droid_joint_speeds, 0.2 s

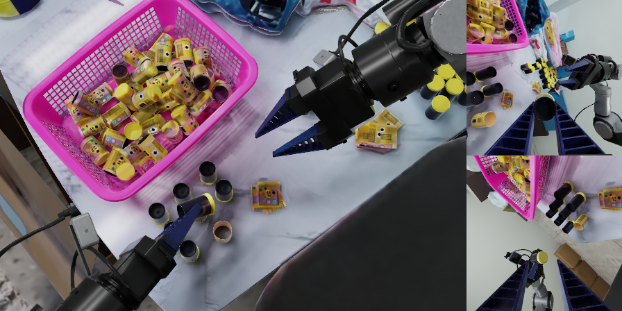R joints -5 -35 -11 -107 -92 83 -31, 322 -160 202, 27 79 -55, -70 -23 -67, 42. L joints -11 45 -36 -105 122 32 113, 311 -11 187, 30 -93 -20, -27 -28 92, 28. Camera 143 43 899, 26 -20 -94, -61 -79 0

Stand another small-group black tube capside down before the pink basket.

[-0.13, -0.31, 0.00, 0.08, 0.19, 0.16, -0.71, 0.58, -0.28, 0.58, -0.49, -0.55, -1.07, -0.57, -0.96, 0.83]
